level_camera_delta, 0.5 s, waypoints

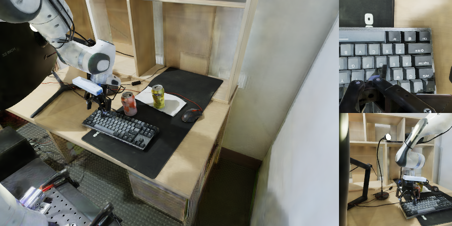R -369 586 708, -30 92 -26, -85 -13 51, 88. Camera 629, -1 64 77, 100 1 0

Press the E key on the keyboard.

R500493500500499500500
